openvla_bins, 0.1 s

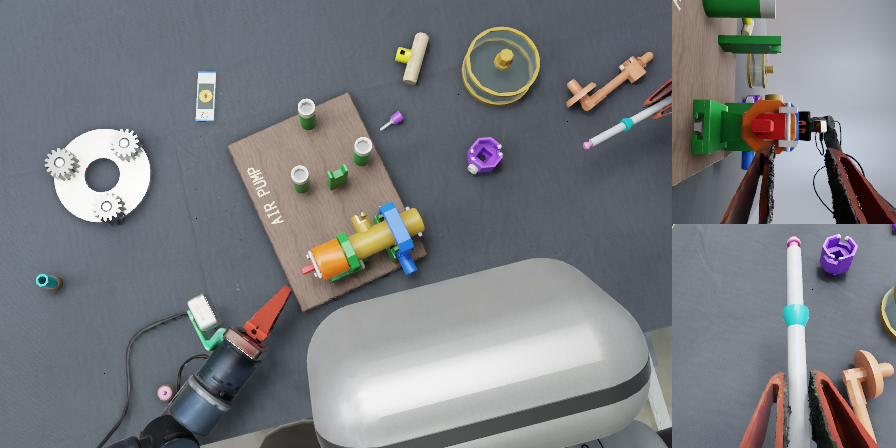R 419 -153 955, -64 48 60, -48 -86 18, 9. L -63 92 936, 60 -79 11, -1 -15 -99, 26. Camera 1037, 0 -17 -98

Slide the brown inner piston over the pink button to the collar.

128 128 128 128 128 128 0 128 128 128 128 128 128 74
